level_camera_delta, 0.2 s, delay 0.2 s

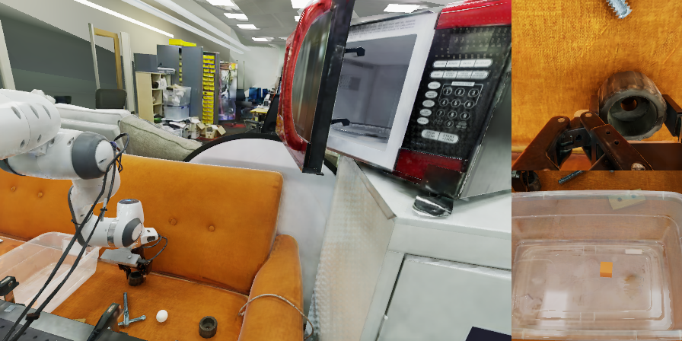R -423 783 816, 0 100 -1, -98 1 18, 60. Camera 790, 3 33 94, 100 -8 0

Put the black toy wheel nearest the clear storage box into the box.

R491453497500500500460
